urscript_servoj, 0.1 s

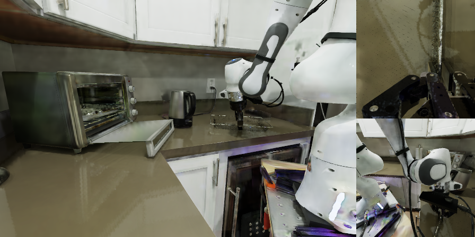R joints -90 4 33 -148 -52 155 -19, 245 -407 19, -15 -34 -93, -19 93 -31, 15. Camera 228 525 264, 35 -91 -23, -93 -37 1
servoj([-1.5660, 0.0784, 0.5770, -2.5778, -0.9087, 2.7071, -0.3244])
rq_move(211)

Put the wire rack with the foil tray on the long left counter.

servoj([-1.5364, -0.0924, 0.6207, -2.6280, -0.5864, 2.6706, -0.5508])
rq_move(208)
